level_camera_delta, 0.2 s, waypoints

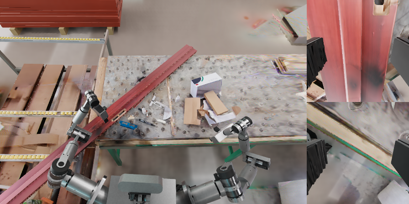R 441 1121 435, -1 97 24, 82 -13 55, 72. L -345 1140 577, 4 100 -1, 73 -4 -68, 72. Camera 1238, 1 85 53, 100 -2 0

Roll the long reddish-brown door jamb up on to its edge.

R500500500 L516503519502499503500
